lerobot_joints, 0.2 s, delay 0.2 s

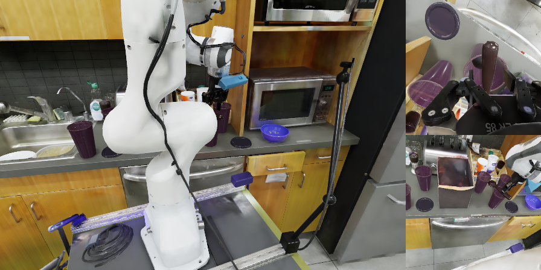R joints -6 -7 -33 -140 4 139 -63, 391 -298 337, 13 4 -99, -34 94 -1, 57. Camera -459 74 710, 82 -31 -48, -35 -94 0
{"j1.pos": -6.2, "j2.pos": -6.9, "j3.pos": -33.4, "j4.pos": -140.0, "j5.pos": 3.7, "j6.pos": 139.1, "j7.pos": -62.6, "grip.pos": 66}

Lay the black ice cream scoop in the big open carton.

{"j1.pos": -5.7, "j2.pos": -5.1, "j3.pos": -33.5, "j4.pos": -140.8, "j5.pos": 5.5, "j6.pos": 141.4, "j7.pos": -63.4, "grip.pos": 66}
